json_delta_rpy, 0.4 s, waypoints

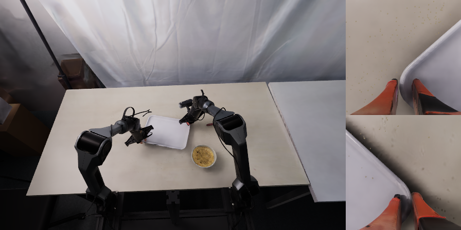R 413 -105 33, 8 19 -98, 49 -86 -13, 11. L 307 161 34, 10 -7 -99, 55 -83 11, 13. Camera -170 -14 966, 57 0 -82, -3 -100 -2

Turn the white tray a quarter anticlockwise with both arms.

{"right": {"position": {"x": 25.6, "y": -11.8, "z": -3.3}, "rotation": {"roll": 0.5, "pitch": -0.9, "yaw": 15.0}, "grip": 0.00}, "left": {"position": {"x": -42.9, "y": -51.8, "z": -2.7}, "rotation": {"roll": 0.6, "pitch": -0.8, "yaw": 12.6}, "grip": 0.00}}
